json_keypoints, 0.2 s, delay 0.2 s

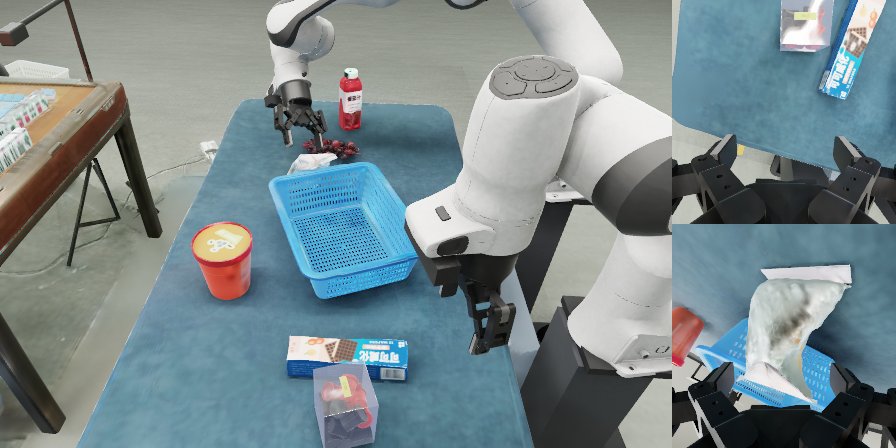R 621 -202 114, -23 73 -64, -73 -56 -38, 85. L 338 451 266, 1 -2 -100, 31 -95 3, 85. Camera 474 871 765, 5 -76 -64, -100 -7 1
{"right": {"points": [649.0, -290.3, 190.5, 659.6, -172.6, 133.9, 582.5, -231.6, 94.1]}, "left": {"points": [336.7, 453.7, 385.5, 353.7, 400.9, 266.8, 321.6, 500.8, 264.2]}}

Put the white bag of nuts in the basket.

{"right": {"points": [653.0, -289.9, 190.2, 665.1, -172.1, 134.3, 589.1, -230.9, 92.3]}, "left": {"points": [332.9, 457.0, 383.8, 348.4, 407.0, 263.7, 317.3, 507.3, 263.9]}}
